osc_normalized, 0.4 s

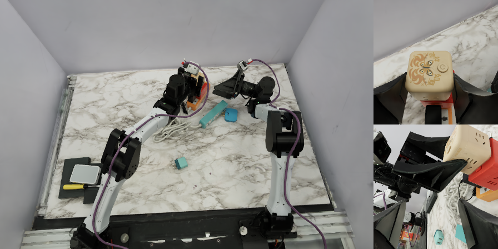R 532 -169 153, 35 93 9, 40 -6 -92, 79. L 602 -88 133, 83 -54 -16, -55 -84 0, 58. Camera -3 -21 889, 45 -1 -89, -6 -100 -1

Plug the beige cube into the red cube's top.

[-0.038, -0.029, -0.008, -0.120, -0.177, 0.000, -0.77, -0.080, 0.050, 0.099, 0.006, 0.012, -0.001, -0.74]
